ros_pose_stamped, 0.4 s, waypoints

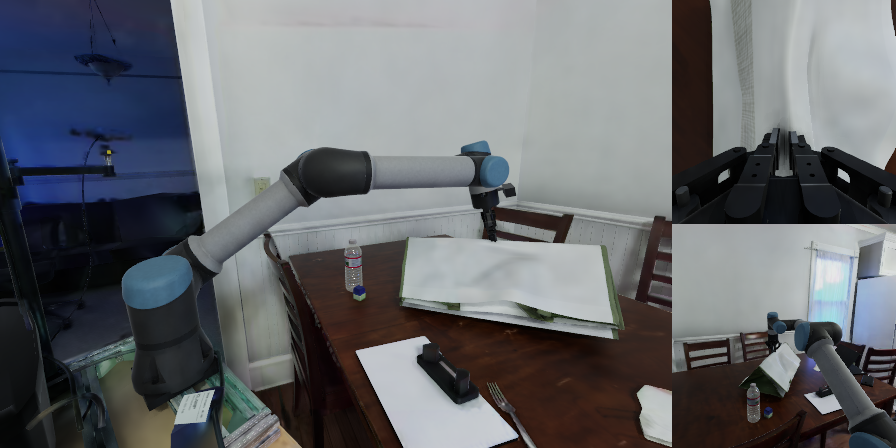R 826 -379 223, 13 -20 -97, -95 -32 -5, 8. Camera -125 -614 485, 70 68 -22, 69 -73 -5
pose: {position: {x: 0.8259, y: -0.3794, z: 0.2229}, orientation: {x: 0.805, y: -0.581, z: 0.111, w: 0.047}}
gripper: {position: 0.0079}

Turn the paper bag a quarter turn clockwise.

pose: {position: {x: 0.8264, y: -0.3732, z: 0.2221}, orientation: {x: 0.667, y: -0.735, z: 0.109, w: 0.055}}
gripper: {position: 0.0003}
